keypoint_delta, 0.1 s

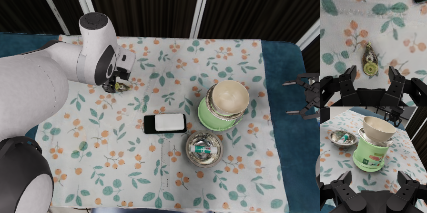R 429 683 293, -88 46 6, -9 -30 95, 85. L -157 772 395, 0 100 -1, -25 -1 -97, 61. Camera 834, 1 93 36, 100 -1 0

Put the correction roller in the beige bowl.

R500500500501502496500499504 L502526509498501497503500505
